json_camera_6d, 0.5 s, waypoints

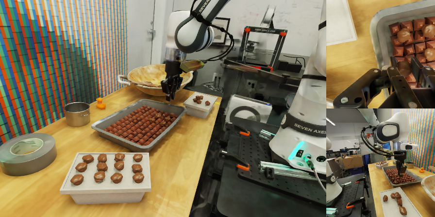R 33 -49 832, -9 90 43, -60 29 -74, 23. Camera 414, 9 -90 -43
{"arm": {"position": [0.033, -0.049, 0.832], "rotation": [0.791, 0.327, -0.517, -0.605, 0.290, -0.742], "gripper": 0.023}}

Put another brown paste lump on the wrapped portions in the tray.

{"arm": {"position": [0.003, -0.012, 0.841], "rotation": [0.756, 0.354, -0.551, -0.647, 0.271, -0.713], "gripper": 0.022}}
